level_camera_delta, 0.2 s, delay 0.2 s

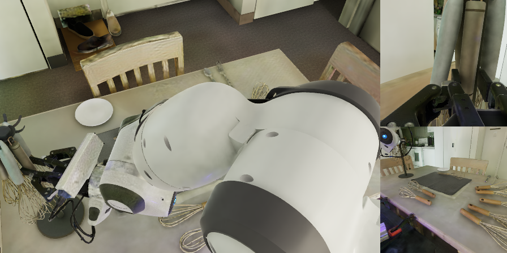R -365 654 417, -96 5 27, 27 0 96, 27. Camera 958, 0 77 63, 100 0 0

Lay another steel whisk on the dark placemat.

R502498500500500500498
